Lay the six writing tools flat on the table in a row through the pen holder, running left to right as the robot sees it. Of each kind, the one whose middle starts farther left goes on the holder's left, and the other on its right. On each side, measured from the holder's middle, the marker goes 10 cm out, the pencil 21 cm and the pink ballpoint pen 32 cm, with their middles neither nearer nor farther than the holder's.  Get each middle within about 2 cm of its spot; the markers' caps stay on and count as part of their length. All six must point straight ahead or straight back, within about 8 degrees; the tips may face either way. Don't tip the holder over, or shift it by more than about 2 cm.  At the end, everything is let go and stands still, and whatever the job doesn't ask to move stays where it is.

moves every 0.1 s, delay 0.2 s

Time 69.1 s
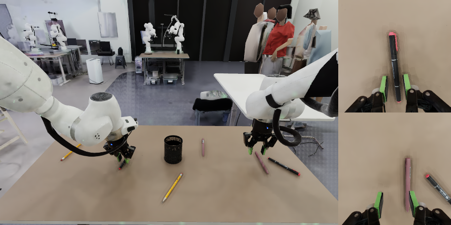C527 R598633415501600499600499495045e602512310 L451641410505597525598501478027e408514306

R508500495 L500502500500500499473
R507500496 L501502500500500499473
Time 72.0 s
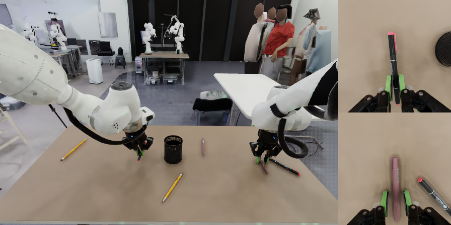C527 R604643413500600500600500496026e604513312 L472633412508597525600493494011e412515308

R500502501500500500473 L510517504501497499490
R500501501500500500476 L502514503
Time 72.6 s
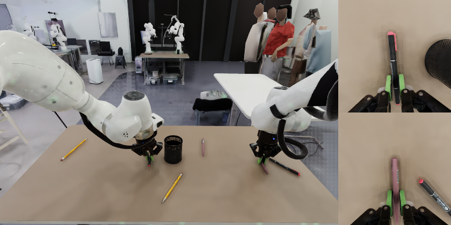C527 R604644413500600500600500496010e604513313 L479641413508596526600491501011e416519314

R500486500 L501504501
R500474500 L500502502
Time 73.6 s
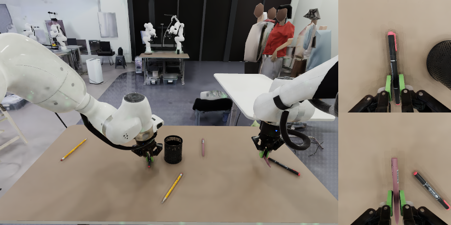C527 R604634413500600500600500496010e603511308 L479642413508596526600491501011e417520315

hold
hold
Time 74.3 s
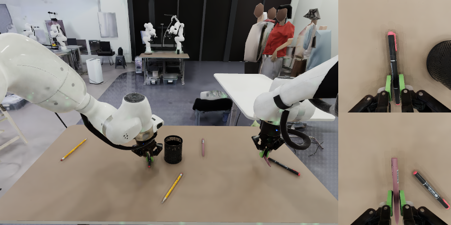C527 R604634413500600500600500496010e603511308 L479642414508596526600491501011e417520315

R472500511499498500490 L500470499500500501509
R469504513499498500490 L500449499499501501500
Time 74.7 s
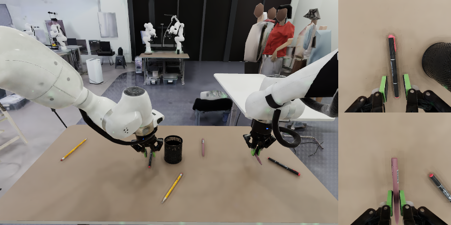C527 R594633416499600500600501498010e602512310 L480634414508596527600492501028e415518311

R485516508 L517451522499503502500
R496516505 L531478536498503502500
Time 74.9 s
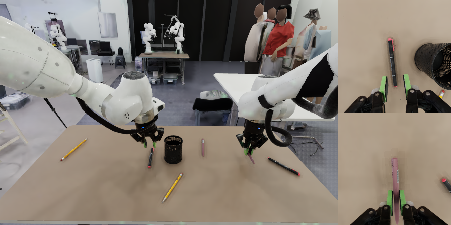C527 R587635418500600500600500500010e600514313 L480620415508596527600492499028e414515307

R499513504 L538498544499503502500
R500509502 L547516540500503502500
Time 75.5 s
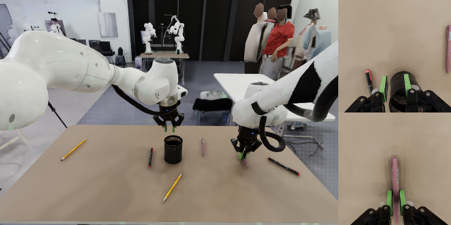C527 R585642419500600499600500501010e599516318 L504617435506596526600496492028e427531326

R501503502 L555522492500503502500
R501502501 L550521491
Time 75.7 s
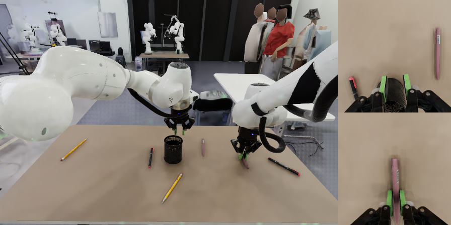C527 R585643419500600499600500501010e599516318 L516622436504597526600498490028e434539330

R501501501 L548520492500501501500
R501501501 L536515494
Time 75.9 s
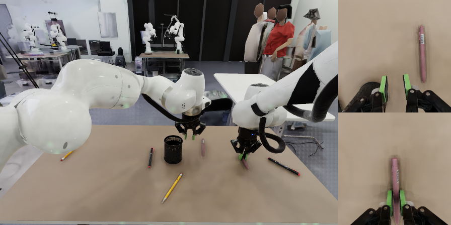C527 R585643419500600499600500501010e599516318 L527627434504597525599499488028e441547332

L525509497
L509501501
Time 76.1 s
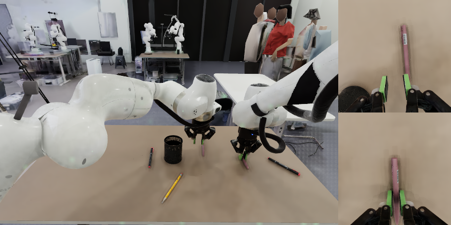C527 R585643419500600500600500501010e599516318 L537632432503597525599500487028e447555333

L501499501
L498498501
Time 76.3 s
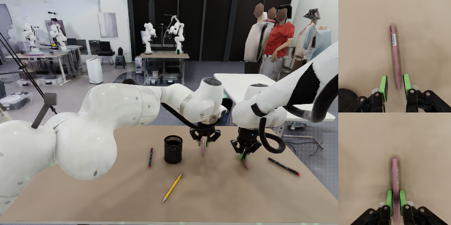C527 R585643419500600500600500501010e599516318 L541634431503597526599500487028e451561333

L498498500
hold
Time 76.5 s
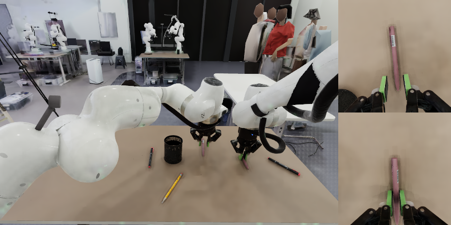C527 R585643419500600500600500501010e599516318 L542634432503597526599500487028e451562333

hold
hold
hold
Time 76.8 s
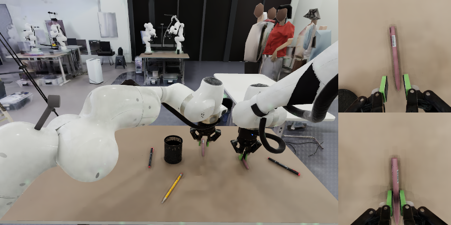C527 R585643419500600500600500501010e599516318 L541633432503597526599500487028e451562333

hold
hold
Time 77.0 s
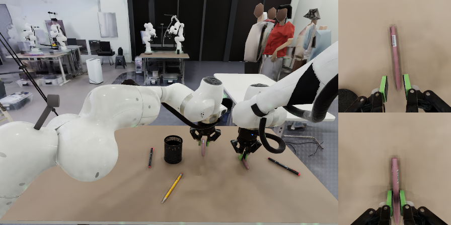C527 R585643419500600500600500501010e599516318 L541633432503597525599500487028e451562333

R500500500500499500517
R500499500500499500517
R500487500500499500516
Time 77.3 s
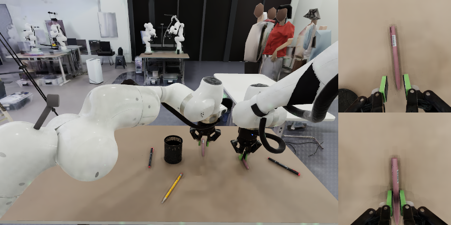C527 R585643419500600500600500501010e599516318 L541633432503597525599500487028e451562333

R501474500501498500508
R517464492503490500500
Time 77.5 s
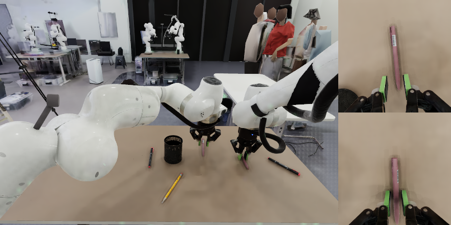C527 R585643419500600500600500501022e600516318 L541633432503597525599500487028e451562333

R532466484506483501500
R547483477508480502500
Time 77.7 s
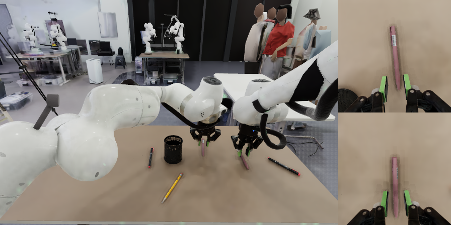C527 R586636420501600502600499505026e600514314 L541633432503597525599500487028e451562333

R549496476509477503500
R550506477509476504500
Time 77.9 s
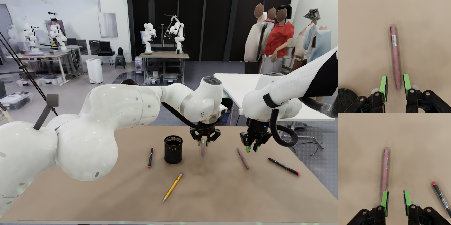C527 R594630416500600506598499519026e602511307 L541633432503597525599500487028e451562333

R548505479509477505500
R527502487506487504500
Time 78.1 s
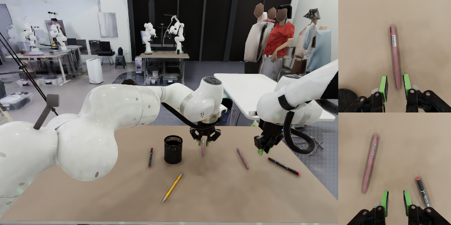C527 R605630412496599512593499536026e604509300 L541633432503597525599500487028e451562333

R522503488504490503500
R527505487504486503500
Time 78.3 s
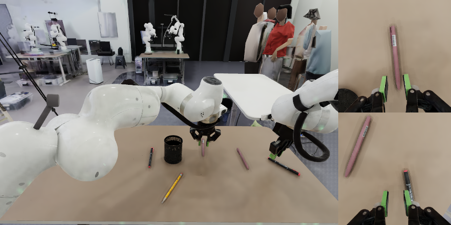C527 R615631408491598517587500548026e605508297 L541633432503597525599500487028e451562333

R533506485504490503500
R524503490503494502500
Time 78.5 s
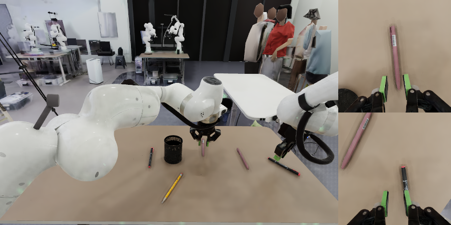C527 R619632406488598518583500556026e606508296 L541633432503597525599500487028e451561333

R501500497501497501500
hold
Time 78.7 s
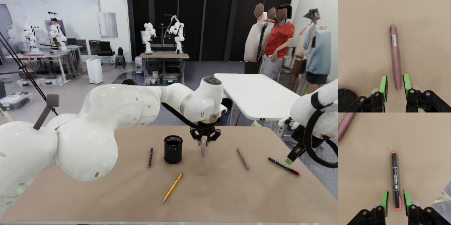C527 R628633404485597520579500561026e607508295 L541633432503597525599500487028e451561333

hold
R498499499
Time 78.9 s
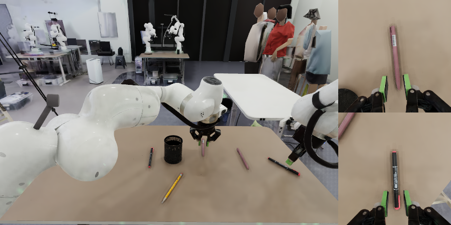C527 R628633403484597520579500562026e607508295 L541633432503597525599500487028e451561333

hold
hold
hold
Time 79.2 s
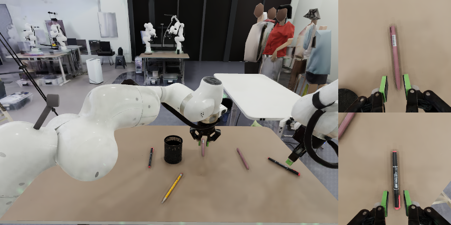C527 R628633403484597520579500562026e607508295 L541633432503597525599500487028e451561333

hold
hold
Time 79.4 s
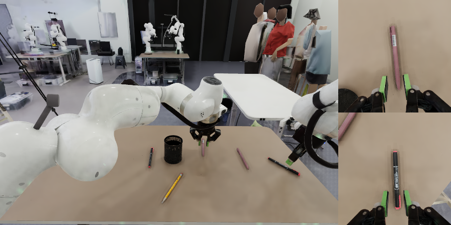C527 R628633403484597520579500562026e607508295 L541633432503597525599500487028e451562333

R501509500 L503504512506501499500
R501518500 L505507524512501498500
R501522502 L504517523513500498500
R501519503 L503523514511500499500
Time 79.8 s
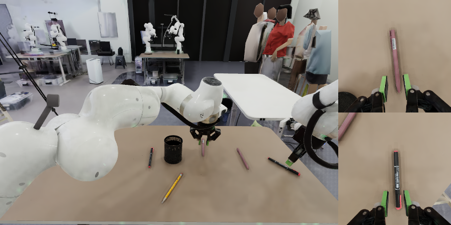C527 R628635403483597520578501562026e608508296 L542634435504595530599500486028e451562333

R500511502 L502517506506500500500
R501508501 L501511502
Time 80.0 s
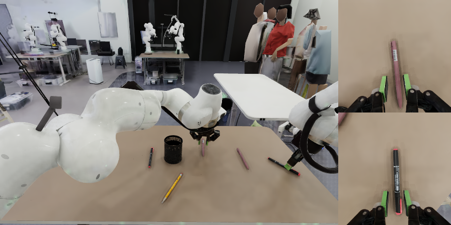C527 R628640403484597520578501562026e608509299 L542638439506592538599500486028e451562333

R501505501 L500504502
R500504502 L501504501
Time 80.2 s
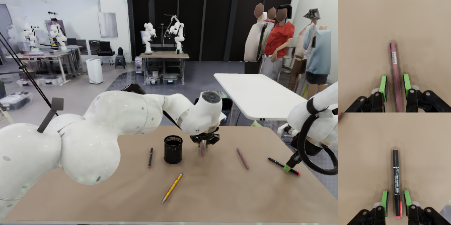C527 R628641403484597520578501562026e608509301 L543641439506591541599500486028e452563333

R500503502500500500473 L501503501501500500472
R500502502500500500473 L501501501501500499472
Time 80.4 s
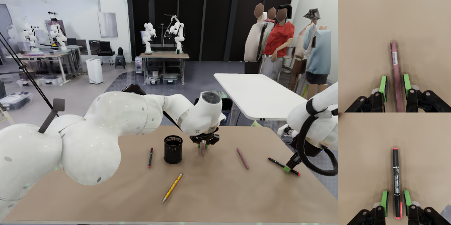C527 R628642403484597520578500562026e608509301 L542642440505591541599501486028e452563333

R501502502500500500476 L500500501501499500475
R501501501500500499485 L500500501501499500484
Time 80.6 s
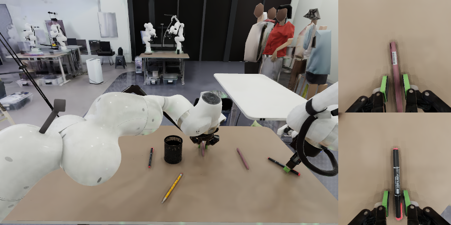C527 R628643403483597520578501562019e608510302 L543643440506591541599500486021e452563333

R501501501500500499489 L500500501501500500490
R501501501500500500489 L501500501501500500490
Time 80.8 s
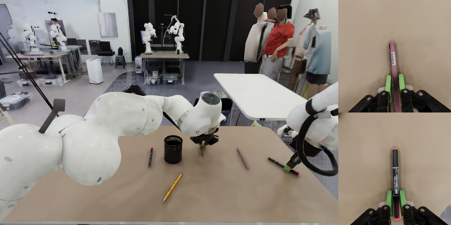C527 R628643403483597520578501562010e608510302 L543643440506591541599500487010e452563333

R500494500500500500489 L500493500500500500490
R500486500 L500485500
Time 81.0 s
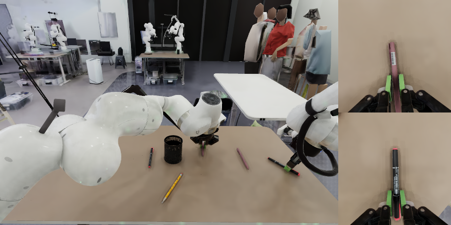C527 R628643403484597520578500562010e608510302 L543643440506591542599500486010e452563333

R500475499 L500475500
R500468498 L500471499
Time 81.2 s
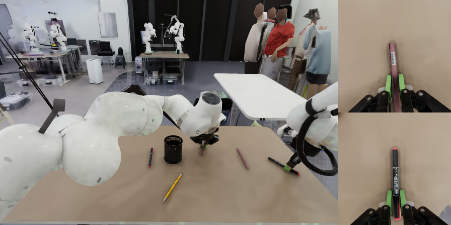C527 R628642403484597520578500562010e608509301 L543641440506591542599500487010e452563333

R500480498 L500483499
R500494498 L500496499
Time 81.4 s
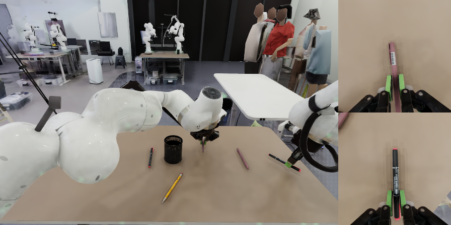C527 R628636404484597521578500562010e608508298 L543635440506591542599500487010e451561332

R501503499 L501505499
L502502500
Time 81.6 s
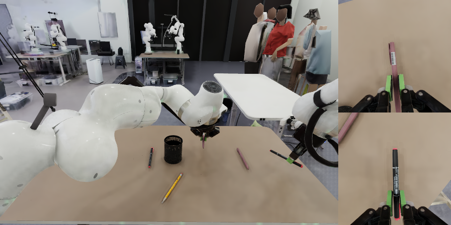C527 R628632403483597520578500562010e607508295 L542632440505591542599500487010e451559332

hold
hold
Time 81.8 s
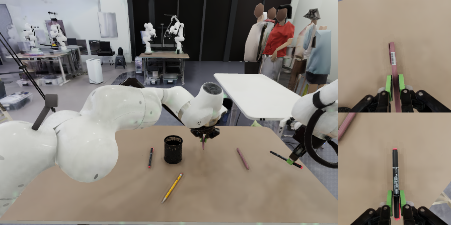C527 R628633403484597520578500562010e608508295 L543633440506591542599500486010e451560332

hold
hold
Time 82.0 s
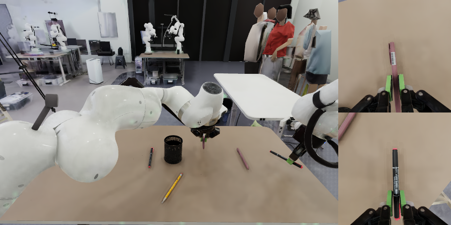C527 R628633403484597520578500562010e608508295 L543632440506591542599500487010e451560332

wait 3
R490499501500501500490 L499484500
R479498502500502500490 L498467500
R463495505500504500490 L486450501500499501490
